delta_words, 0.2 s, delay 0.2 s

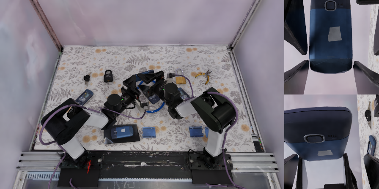R -21 784 539, -63 4 78, 0 100 -5, 85. L -50 772 527, 64 2 77, -1 100 -1, 57. Camera 950, -2 86 50, 100 2 0

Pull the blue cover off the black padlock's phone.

R left 2 up 9 away 2 tipaway 2 cw 1 tipleft 2 open 1 L right 0 close 41
